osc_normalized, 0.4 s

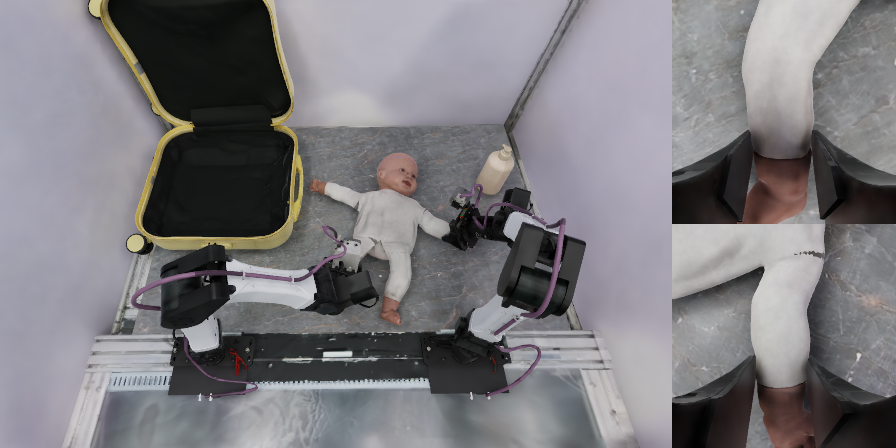R 310 -310 46, 48 65 -59, 81 -59 1, 41. L 162 -9 35, 67 -13 -74, -21 -98 -3, 44. Camera -181 -8 937, 50 1 -86, 0 -100 -1

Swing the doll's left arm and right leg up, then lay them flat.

[-0.034, -0.007, -0.097, 0.068, 0.024, -0.027, 0.39, -0.006, 0.024, -0.048, 0.011, -0.011, -0.003, 0.35]
